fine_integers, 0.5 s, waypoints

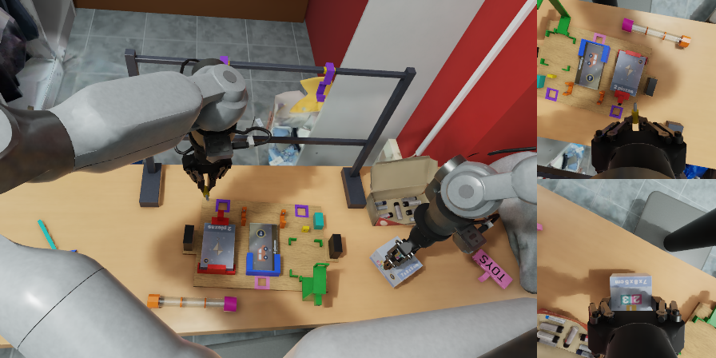R 289 -229 62, 0 0 -100, -40 91 0, 69. L 461 192 148, 2 2 -100, -11 99 2, 12. Camera 15 232 873, 53 -20 -83, -16 -98 14
28890,-22897,6175,6497,-30713,33,6855,46061,19192,14802,-1698,31195,369,1199

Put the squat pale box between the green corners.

33428,-8193,12558,6832,-31523,-1072,6208,46072,19201,14802,-1692,31196,364,27
